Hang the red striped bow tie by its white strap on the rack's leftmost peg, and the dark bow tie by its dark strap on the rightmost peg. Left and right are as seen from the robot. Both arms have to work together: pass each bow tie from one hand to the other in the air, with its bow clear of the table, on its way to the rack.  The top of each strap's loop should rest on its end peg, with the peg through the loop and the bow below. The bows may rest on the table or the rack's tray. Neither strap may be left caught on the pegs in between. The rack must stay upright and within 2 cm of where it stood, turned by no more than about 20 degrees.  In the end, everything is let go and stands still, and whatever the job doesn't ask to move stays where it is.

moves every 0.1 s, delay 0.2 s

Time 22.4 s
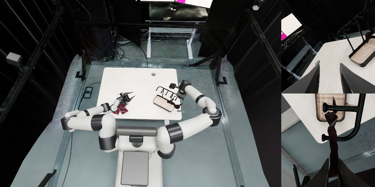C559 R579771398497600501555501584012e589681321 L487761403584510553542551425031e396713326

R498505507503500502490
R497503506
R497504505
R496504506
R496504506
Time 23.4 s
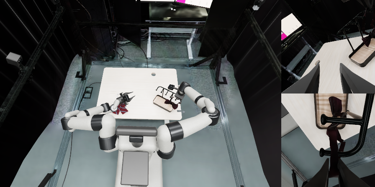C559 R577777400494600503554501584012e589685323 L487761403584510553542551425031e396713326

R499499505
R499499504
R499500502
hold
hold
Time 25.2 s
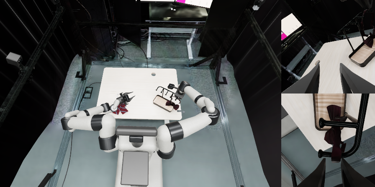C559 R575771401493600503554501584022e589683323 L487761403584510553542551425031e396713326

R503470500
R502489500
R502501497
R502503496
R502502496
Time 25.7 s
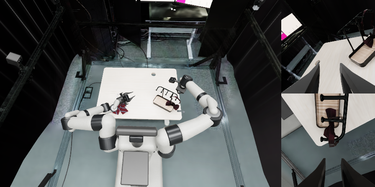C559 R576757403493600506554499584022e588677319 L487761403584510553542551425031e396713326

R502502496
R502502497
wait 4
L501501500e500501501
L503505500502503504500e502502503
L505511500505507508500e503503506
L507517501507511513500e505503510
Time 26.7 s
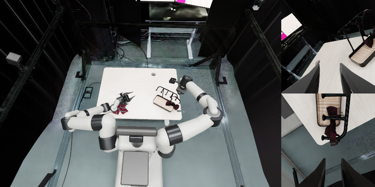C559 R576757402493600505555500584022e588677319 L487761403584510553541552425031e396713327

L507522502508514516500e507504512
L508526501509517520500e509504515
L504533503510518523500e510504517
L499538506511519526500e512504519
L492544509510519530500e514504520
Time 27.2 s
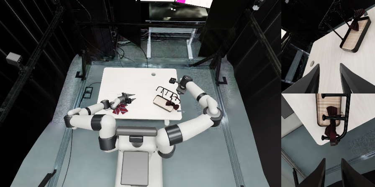C559 R576757402493600505555500584022e588677319 L489774404589531534503571429031e400715333

L485546513509519532500e515502521
L477544518508518534500e517501522
L468542522508516536500e518499521
L461536525507514536500e518498520
L455529528507512535500e519497519
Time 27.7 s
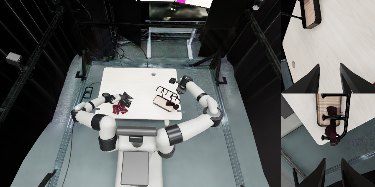C559 R576757402493600505555500584022e588677319 L480798409569570518446566448031e407716341

L453523529506510534500e519497518
L453514529505509532500e519496517
L456507527504507529500e517496515
L460501524503505526500e515496512
L467497520503504521500e513496510
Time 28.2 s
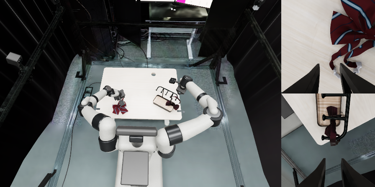C559 R576757402493600505555500584022e588677319 L453812425516597521407522469031e416715349

L477495516502503515500e510497507
L486495510501502509500e506498505
L495498504501501504500e503499502
L499498503
L500498503
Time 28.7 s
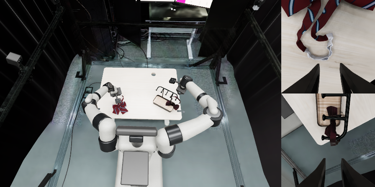C559 R576757402493600505555500584022e588677319 L443811431495597524404501473031e421714353

hold
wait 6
L498510503500498500500
L497519506500497500500
L499522506499497499500
L503519503499498498500
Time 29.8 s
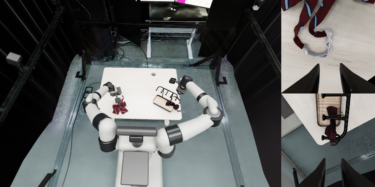C559 R576757402493600505555500584022e588677319 L441812433492596525404499472031e422714354

L505510502
L504508501
L501509501
L501510500
L503509499
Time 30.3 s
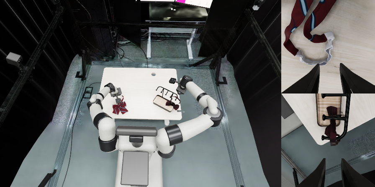C559 R576757402493600505555500584022e588677319 L441819435491596525405499470031e427719356

L504507500
L503507500
L502507500
L502507499
L502505499
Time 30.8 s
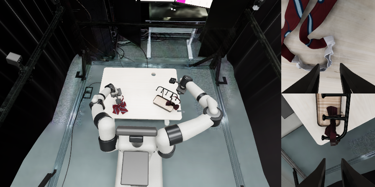C559 R576757402493600505555500584022e588677319 L440822436491596525405499470031e430722357

L502503499
L502502499
L502501499
L502502498
L502502498
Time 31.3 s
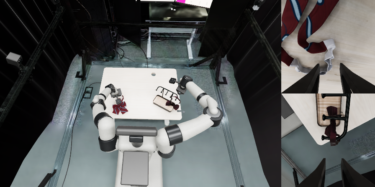C559 R576757402493600505555500584022e588677319 L441823436491596525405499470031e431723357

L501501499
hold
hold
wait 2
L500500500500499500469
L500500500500499500469
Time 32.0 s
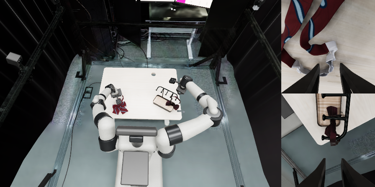C559 R576757402493600505555500584022e588677319 L441824436492597525405500470031e431723357

L500500500500500500483
L500500500500500500494
L500500500500500500494
L500500500500500500494
L500486497
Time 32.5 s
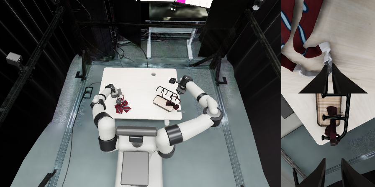C559 R576757402493600505555500584022e588677319 L441824436492597524405500470006e431723357

L500472494
L495477498
L491487504
L494499500
L498503497
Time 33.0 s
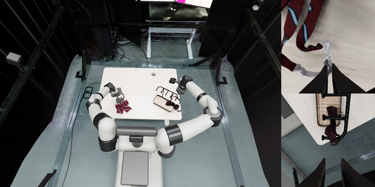C559 R576757402493600505555500584022e588677319 L442816435494597525405502470006e426718355

L498503498
L498503498
L499502498
L499501498
hold
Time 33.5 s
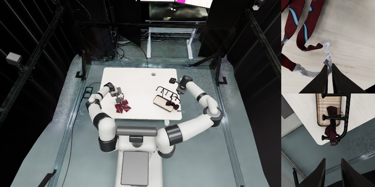C559 R576757402493600505555500584022e588677319 L442816435493597525405501470006e425718355

hold
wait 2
L502497504502501500494e500498500
L507488513507504501494e499493500
L517474525514509500494e498486499
L530456537521515499494e498477499
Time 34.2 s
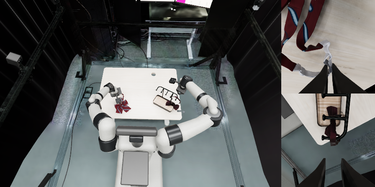C559 R576757402493600505555500584022e588677319 L442817435492596526405500470006e425717355

L539443539526520498494e498471498
L549438530528525497494e497467496
L557436516527528495494e496466494
L563436500525532494494e496465492
L564438483523534493494e497465489
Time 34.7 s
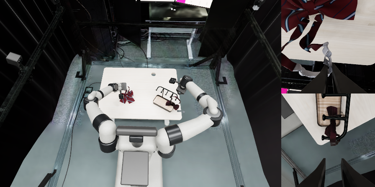C559 R576757402493600505555500584022e588677319 L461796447512579561401511505006e424706354

L559445466520534493494e497466488
L552453453516533492494e497468487
L542461448512530493494e497472487
L532468451509525494494e498477488
L522476460506519495494e499482490
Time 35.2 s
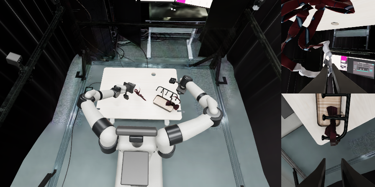C559 R576757402493600505555500584022e588677319 L490771430560551562423513563006e422691349

L511485475504511497494e499489494
L504492490502505499494e499495497
L502495498
L501497499
L501497500
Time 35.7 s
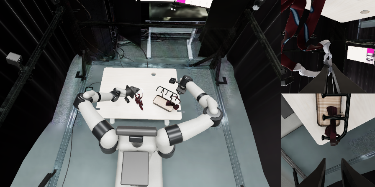C559 R576757402493600505555500584022e588677319 L497763416575542550440512579006e422685345

L502497500
L502497500
hold
hold
hold
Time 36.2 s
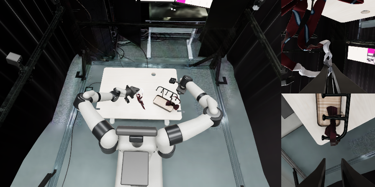C559 R576757402493600505555500584022e588677319 L497763415576543550441512580006e422684345

hold
hold
hold
hold
hold
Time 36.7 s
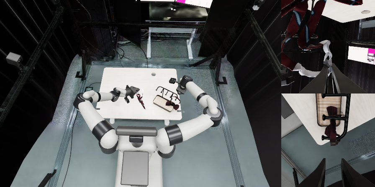C559 R576757402493600505555500584022e588677319 L497763415576543549441512580006e422684345

hold
hold
hold
hold
R485498502497502503518
R470497504493505505518
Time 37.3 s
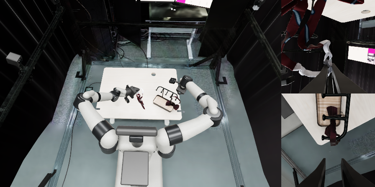C559 R576757402493600505555500584022e587677320 L497763415576543549441512580006e422684345

R458496508492505507510
R470498506495502505500
R474500504495503505500
R469499504492506506500
R460497506492506507500
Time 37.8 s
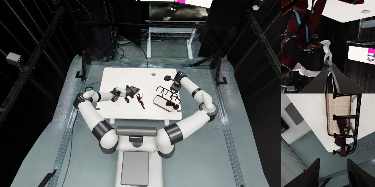C559 R564756403486599495561513578040e583678328 L497763415576543549441512580006e422684345

R469497504495502505500
R473499503494503504500
R469498505493506505500
R458497506492506507500
R469498503495502505500
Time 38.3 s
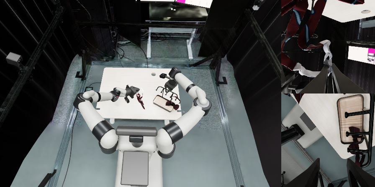C559 R552755406477597487566525571040e578681335 L497763415576543549441512580006e422684345

R473499503495503505500
R469498504492506506500
R459497506491505507500
R468498503495501505500
R471498503495503504500
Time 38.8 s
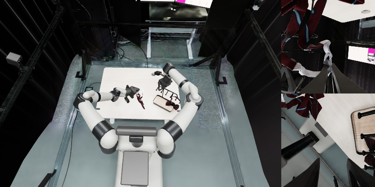C559 R537754409466592479569539561040e570683344 L497763415576543549441512580006e422684345

R469497504493506505500
R459497505492506507500e464500515
R470498502495502505500e472496509
R472497503496502504500
R467496505495504505500
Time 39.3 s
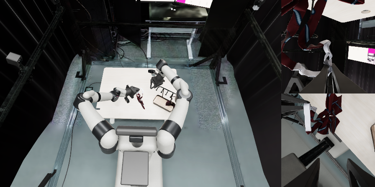C559 R522754411456586472569552550040e559686351 L497763415576543549441512580006e422684345

R465498503494504505500
R468504498495501504500
R477508497496501503500e480503504
R484509498497502502500e483501502
R489505499
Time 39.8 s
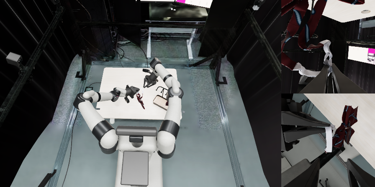C559 R509754413448580468568560542040e548687355 L497763415576543549441512580006e422684345

R490503500
R492505499
R492505498
R495505498e493497499
R496504498e491496498
